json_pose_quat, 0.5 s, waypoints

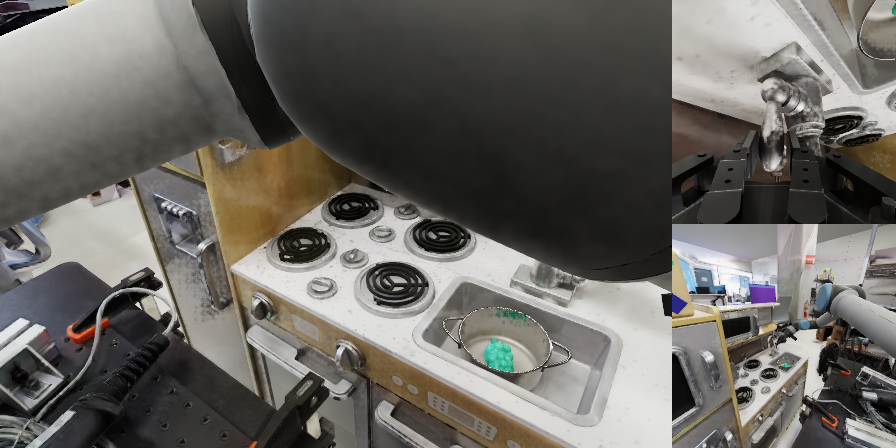R 831 -239 93, 38 70 -60, -82 56 13, 24. Camera 200 -308 507, 62 56 -55, 65 -76 -5
{"arm": {"position": [0.831, -0.239, 0.093], "rotation": [0.361, -0.393, 0.805, 0.260], "gripper": 0.024}}

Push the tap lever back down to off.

{"arm": {"position": [0.844, -0.238, 0.088], "rotation": [0.329, -0.296, 0.845, 0.299]}}
